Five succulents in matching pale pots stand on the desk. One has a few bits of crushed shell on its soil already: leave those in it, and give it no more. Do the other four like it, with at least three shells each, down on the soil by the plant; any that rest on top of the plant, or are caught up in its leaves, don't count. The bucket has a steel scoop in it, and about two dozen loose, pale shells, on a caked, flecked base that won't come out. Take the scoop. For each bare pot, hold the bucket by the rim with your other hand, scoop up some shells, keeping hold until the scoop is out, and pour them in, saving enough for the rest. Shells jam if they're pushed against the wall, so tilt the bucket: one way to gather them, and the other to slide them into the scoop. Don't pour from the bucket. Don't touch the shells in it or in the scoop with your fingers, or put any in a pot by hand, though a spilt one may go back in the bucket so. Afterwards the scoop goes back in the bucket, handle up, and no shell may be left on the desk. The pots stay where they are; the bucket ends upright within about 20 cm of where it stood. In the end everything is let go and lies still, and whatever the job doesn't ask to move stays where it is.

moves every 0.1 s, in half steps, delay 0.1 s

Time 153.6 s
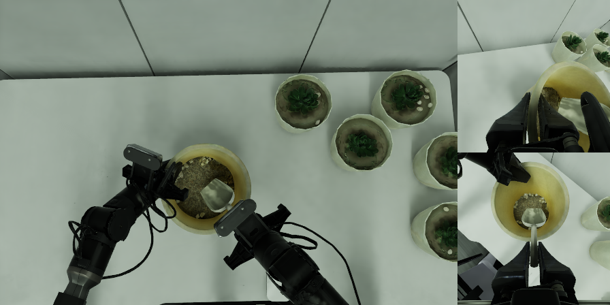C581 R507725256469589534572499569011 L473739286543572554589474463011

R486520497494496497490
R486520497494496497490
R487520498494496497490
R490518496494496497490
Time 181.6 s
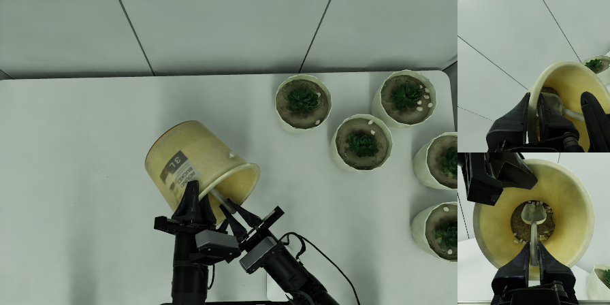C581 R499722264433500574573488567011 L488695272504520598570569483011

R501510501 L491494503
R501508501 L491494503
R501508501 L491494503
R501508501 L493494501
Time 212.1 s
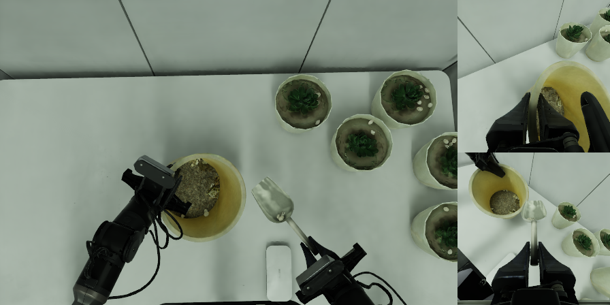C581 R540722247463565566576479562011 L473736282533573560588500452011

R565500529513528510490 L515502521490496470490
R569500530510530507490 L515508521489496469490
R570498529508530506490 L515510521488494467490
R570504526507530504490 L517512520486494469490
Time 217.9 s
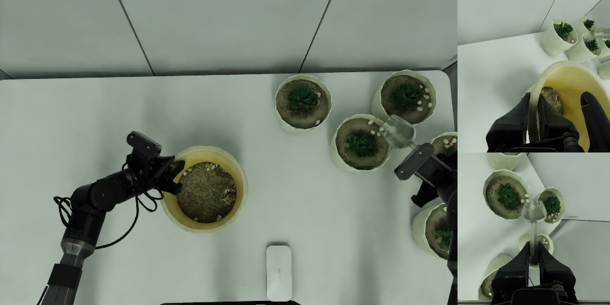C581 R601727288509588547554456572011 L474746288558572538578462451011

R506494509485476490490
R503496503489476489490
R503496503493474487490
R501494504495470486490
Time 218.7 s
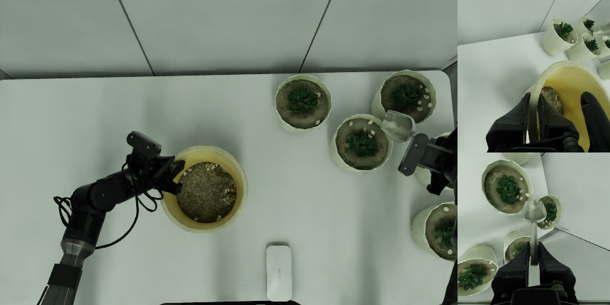C581 R602725295509589545524455586011 L474746288558572538578462451011

R487492498495480483490
R490494496494486489490
R490494496497484486490
R489496497499478482490
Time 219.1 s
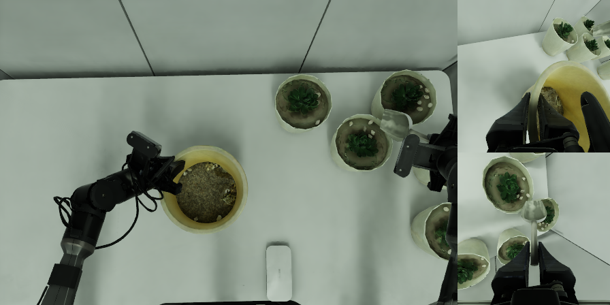C581 R601723296511588546512453588011 L474746288558572538578462451011

R490498496497482486490
R494494494499488490490
R497492491499494496490
R499492490
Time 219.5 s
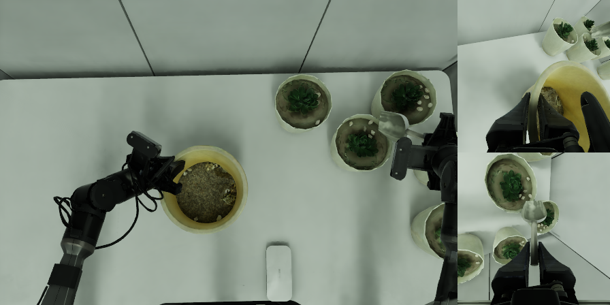C581 R600724297513588546502454589011 L474746288558572538578462451011

R499492490
R499492490
R500494492
R499496493
R500500494
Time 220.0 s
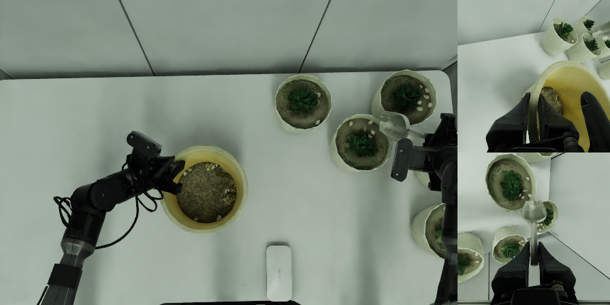C581 R600723297513588547501453588011 L474746288558572538578462451011

R500502494
R499504496
R500502497
hold
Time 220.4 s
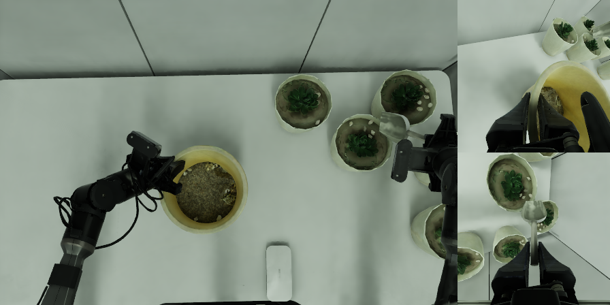C581 R599723296513588546501453588011 L474746288558572538578462451011

hold
hold
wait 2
R506500486510508510490 L516500496
R510502470517518520490 L530500493
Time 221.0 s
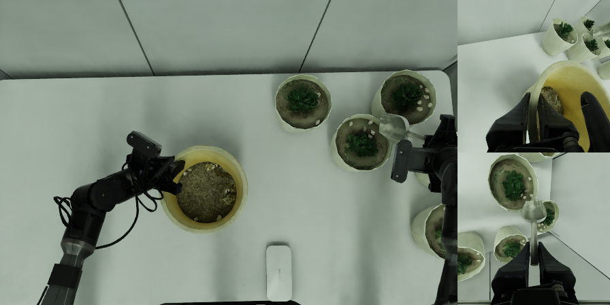C581 R599723295513588546501454589011 L474746288558572538578462451011

R506500463521528524490 L535500493
R503494466522538529490 L537500495
R496492467522542529490 L534500498
R492492466519544529490 L530502499
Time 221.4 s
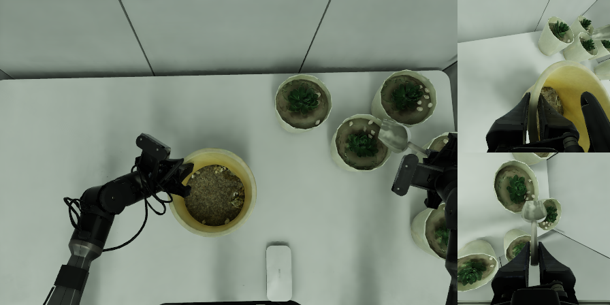C581 R600724288510586550518449584011 L480746286559572537578461451011

R491490465518544530490 L527502502
R491486465518544530490 L527500502
R486484466517544531490 L525500503
R483480466515544533490 L527500505
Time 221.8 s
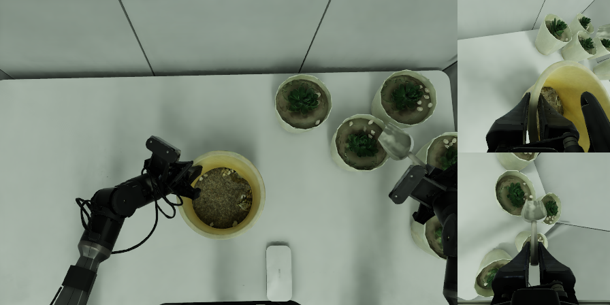C581 R598722280511583554544447572011 L484747285559572536578461451011

R464476466514538534490 L524500505
R444470465512534536490 L521498507
R448476475508524528490 L514496509
R439480475503518528490 L511494509
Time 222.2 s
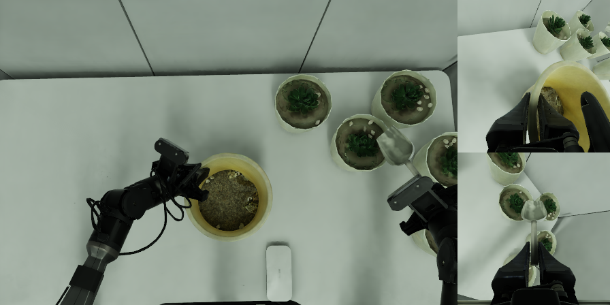C581 R593718274509581558566451558011 L488749284559573535578461451011

R432482474501514527490 L510494510
R421480471500512528490 L510494510
R439486478500510523490 L507494510
R441488477500508523490 L507494510
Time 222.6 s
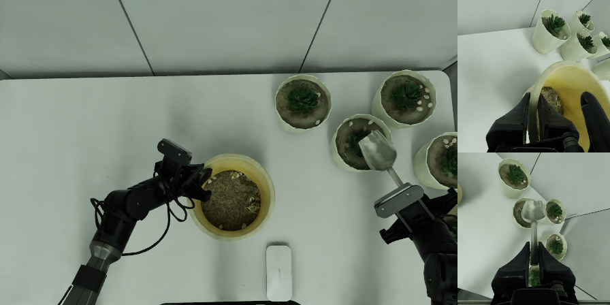C581 R582714270503581558575460552011 L489749284559573535578461451011

R432486474500506523490 L507492510
R420482469498506527490 L507494510
R438488477498506521490 L507492510
R438490477497504520490 L506492511
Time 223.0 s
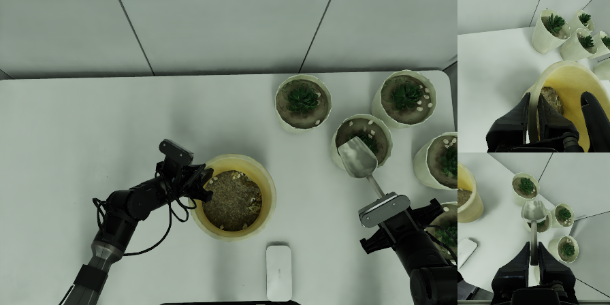C581 R571711265496582558580469550011 L490749284559573535578461451011

R430490474496502521490 L504494510
R420488469494500523490 L504494510
R441490477497502517490 L504494510
R439494478497500517490 L504496510
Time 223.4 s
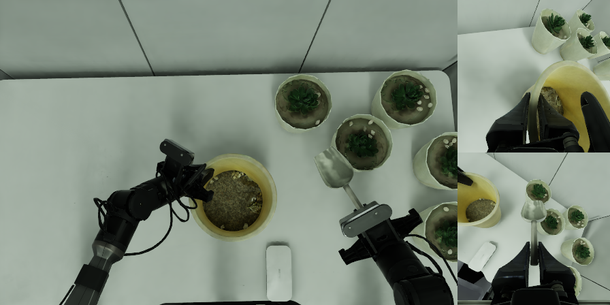C581 R560710260488583555583478551011 L490750284559573536578461451011

R430496477496496516490 L503496509
R418500471494494517490 L504498507
R439502478494496514490 L504498507
R441506477493494513490 L504498507
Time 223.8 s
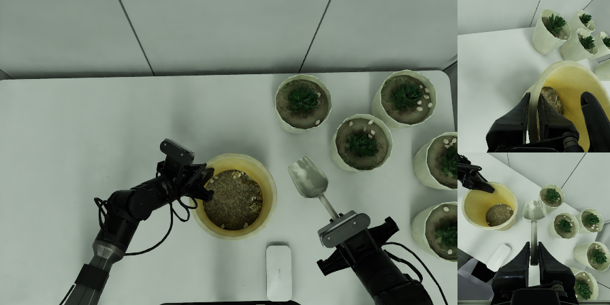C581 R549710256480583553583485554011 L490750284558573536578461452011

R434512470491492511490 L504502507
R421516462489490511490 L503504506
R441514471491494508490 L503502506
R442520470490494507490 L503502506
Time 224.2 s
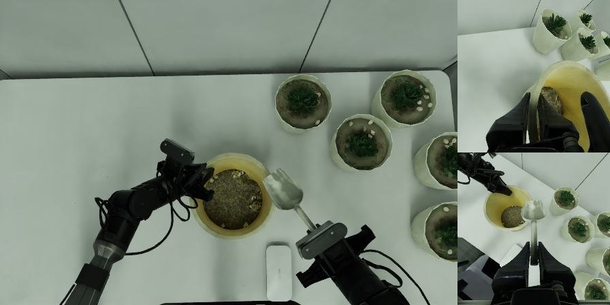C581 R537710250472583548580492560011 L490751284558573536578461451011

R438530465486492505490 L503504506
R430536460486490505490 L503504506
R447530474487492504490 L503504506
R459550498486496497490 L503506506
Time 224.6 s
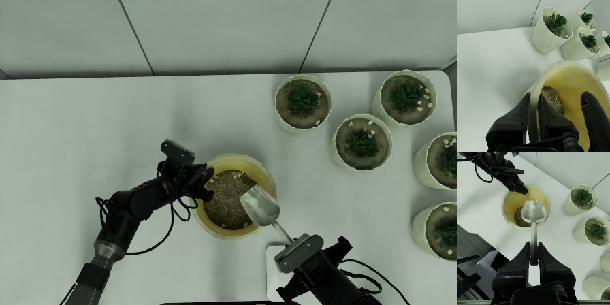C581 R529713244468585542577497564011 L490752284558573536578461451011

R466568519482500490490 L503506506
R464584529479500487490 L504508507
R471564525485500490490 L504504507
R470558529486500491490 L503504506
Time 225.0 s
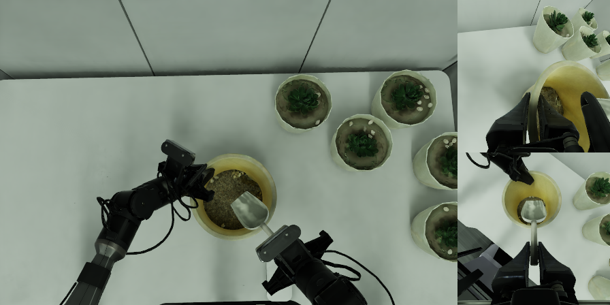C581 R525724245474591532576499565011 L490753284558573536578461451011

R466558536486500491490 L503502506
R463568542483500488490 L504504504
R471554534486500491490 L503502506
R476550529487498490490 L503504506
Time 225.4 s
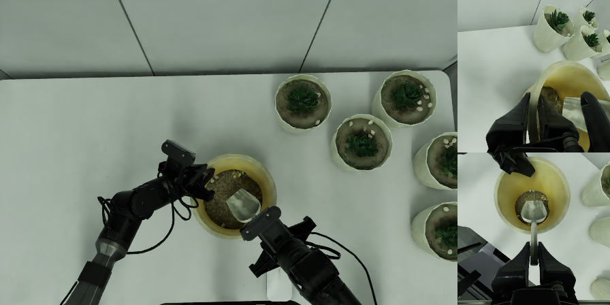C581 R520734250480595524575499566011 L490754284558572536578461451011

R478546527489498491490 L501506504
R481546524489498491490 L501506504
R486540520490498493490 L503504503
R488534517492498494490 L501506504
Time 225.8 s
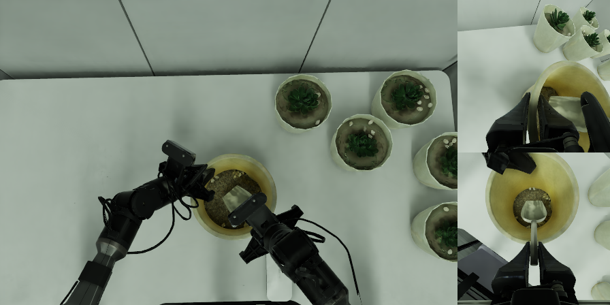C581 R517741254485597518575499566011 L490755284559572537578461451011

R489528514493498496490 L501510504
R490524513493498496490 L501512504
R491522511494498497490 L501512504
R491522511494498497490 L501514504
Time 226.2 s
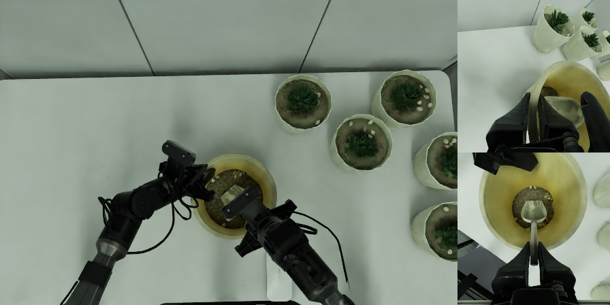C581 R516744256487598515574499567011 L490755285559572537578461451011

R493522510494498497490 L501516504
R494522511494498497490 L500518503
R497516508 L500518503
R497510506 L500518503
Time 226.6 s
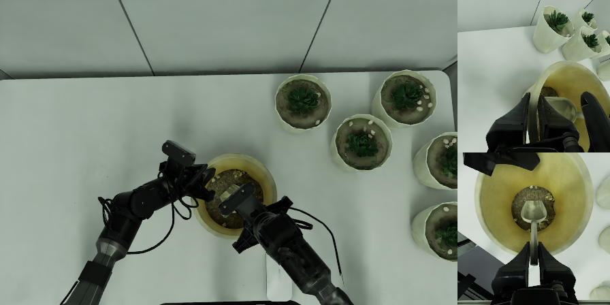C581 R515747257489598513573499568011 L491754285559571537578461451011

R499508504 L500518503
R499508504 L500518503
R500508503 L500516503
R500508503 L500516503
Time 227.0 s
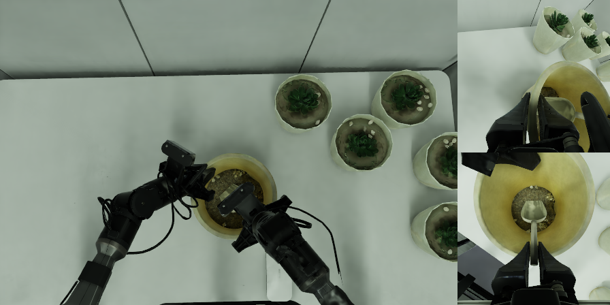C581 R514747257489599513573499568011 L491755285559571538578461451011

R500506503 L500516503
R500504503 L499514501
L499514501
L499514501
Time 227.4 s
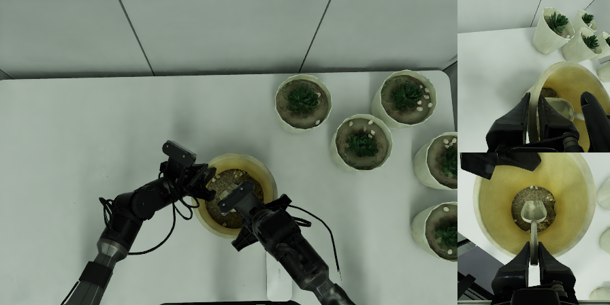C581 R514748258489599513573500568011 L491755285559571538578461451011

L497512500
L497512500
L497512500
L497510500
L497510500
L497510500
L497512500
L497510500
L497510500
L497510500
L497510500
R501502499500500500521 L497510500499500501530
R501500499500500500521 L497510500499500501530
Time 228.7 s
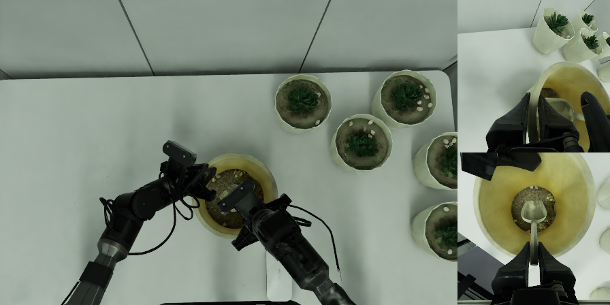C581 R514748258489599512573500568014 L491755285559571539578461451015

R500500500500500500515 L496508499497502503521
L497496491
L499490490
L499490493
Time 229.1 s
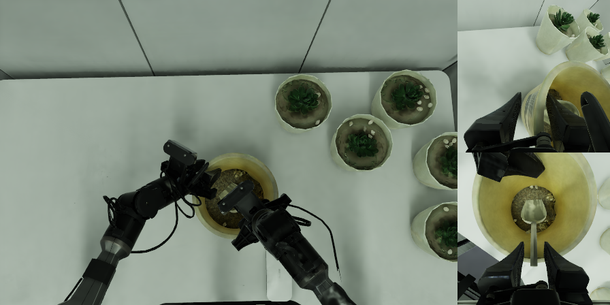C581 R514748258489599512573500568031 L491758286558572539579462452039

L499490496
L500488497
L500488500
L500490503
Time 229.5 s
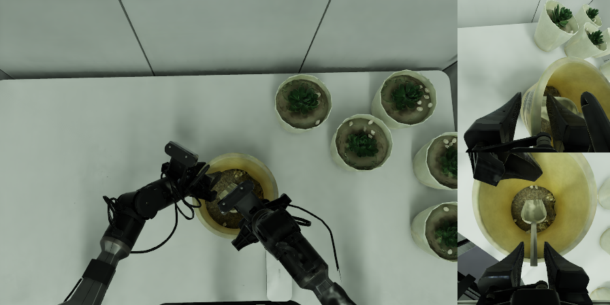C581 R514748258489599512573500568031 L491757285558572537578462451039

L500494503
hold
hold
R507468490510504507500 L478474488
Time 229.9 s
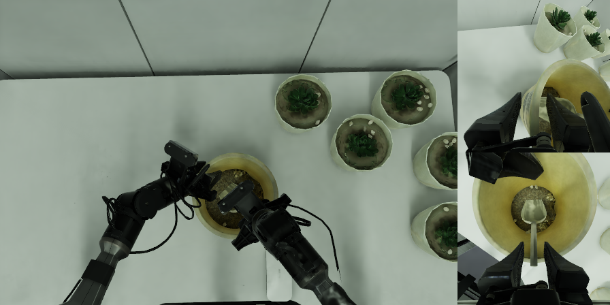C581 R514748258489599512573500568031 L491756285559572538578462451039

R514438480520508514500 L455446477
R520416475528510523500 L440430464
R522408473532510527500 L435430457
R524414471532510527500 L437440450
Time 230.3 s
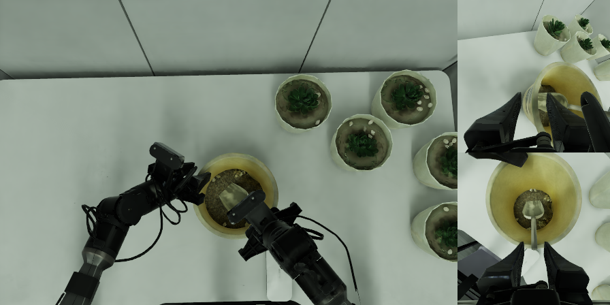C581 R517739254482596521575500566031 L484746282559571539578462451039

R524418468531510529500 L436446446
R516446479521508519500 L458470460
R506472492513504510500 L480492477
R500490500507502504500 L496508490
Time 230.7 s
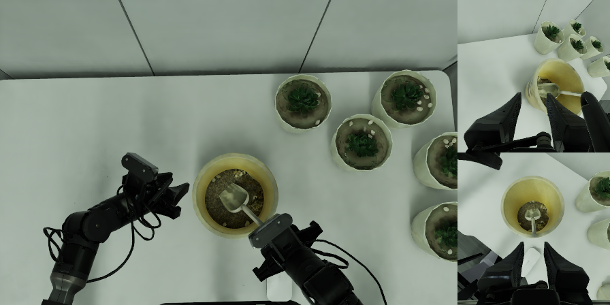C581 R521728250471589535578501562031 L475735276559571540578462451039

R499496501 L501514493
R497496503 L501514493
R497494503 L501510496
R497496503 L501506499
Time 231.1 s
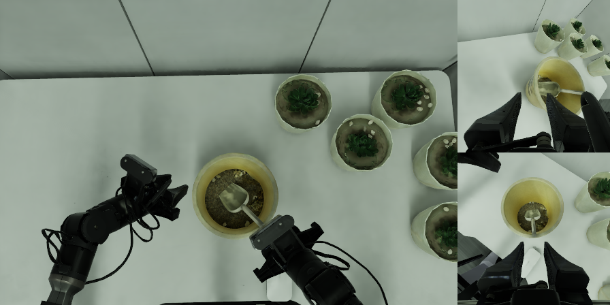C581 R521727250471588536579501562031 L474736275559571539579462451039

hold
hold
hold
hold
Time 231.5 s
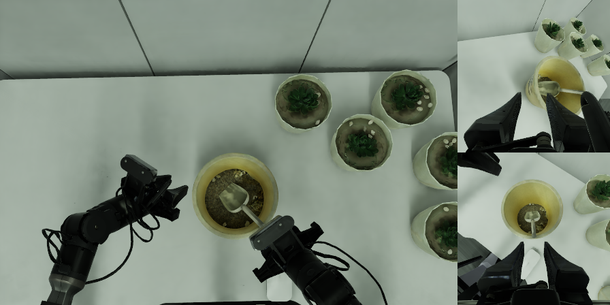C581 R521727250470588538579500562031 L474736275559571538579462451039

hold
hold
hold
hold
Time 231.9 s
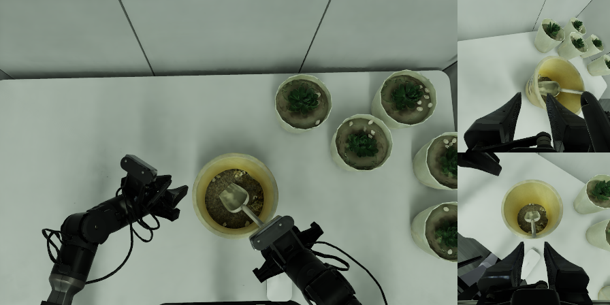C581 R521727250470588538579500562031 L474736275559571538579462451039

hold
hold
hold
hold
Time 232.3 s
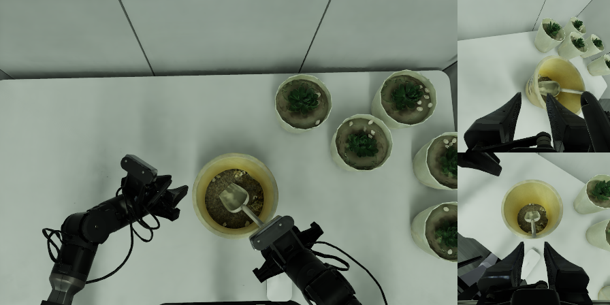C581 R521727250470588538579500562031 L474737275559572538579462451039

hold
hold
hold
hold
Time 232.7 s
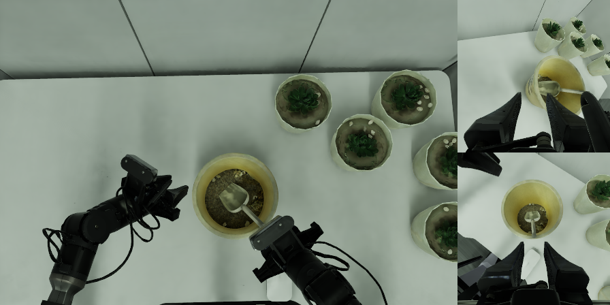C581 R521727250470588538579500562031 L474737275559572538579462451039

done
